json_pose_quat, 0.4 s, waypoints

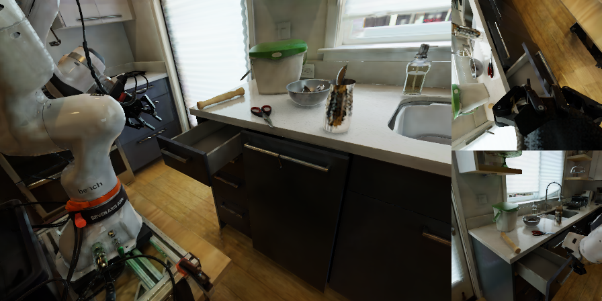R 304 190 61, 46 -50 -74, -63 40 -66, 42. Camera -81 -571 368, 60 62 -50, 66 -74 -13
{"arm": {"position": [0.304, 0.190, 0.061], "rotation": [0.097, -0.423, 0.831, -0.348], "gripper": 0.042}}

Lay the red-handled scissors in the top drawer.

{"arm": {"position": [0.449, 0.107, 0.093], "rotation": [0.051, -0.418, 0.889, -0.178]}}
